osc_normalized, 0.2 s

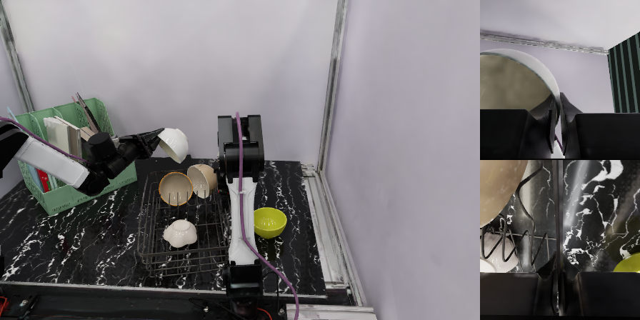R 339 -233 75, 14 22 -96, 20 -96 -19, 3. L 406 -38 296, 87 -45 21, -4 35 94, 6. Camera -547 -319 732, 87 4 -48, 4 -100 0

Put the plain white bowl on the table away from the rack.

[0.000, 0.000, 0.000, 0.004, -0.003, -0.001, 1.00, -0.006, 0.001, 0.101, -0.041, -0.038, -0.002, 1.00]
